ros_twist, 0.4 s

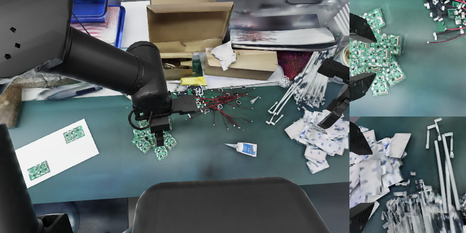R 292 -524 38, -34 5 -94, 67 -69 -28, 91. L 284 84 39, -9 10 -99, -99 -13 7, 62. Camera 140 29 777, 26 -2 -97, -6 -100 0

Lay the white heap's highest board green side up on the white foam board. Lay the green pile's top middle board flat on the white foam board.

right_twist: {linear: {x: -0.012, y: 0.000, z: -0.025}, angular: {x: 0.01, y: 0.00, z: 0.01}}
right_gripper: {position: 0.085}
left_twist: {linear: {x: -0.003, y: 0.006, z: -0.024}, angular: {x: 0.02, y: 0.01, z: 0.01}}
left_gripper: {position: 0.056}
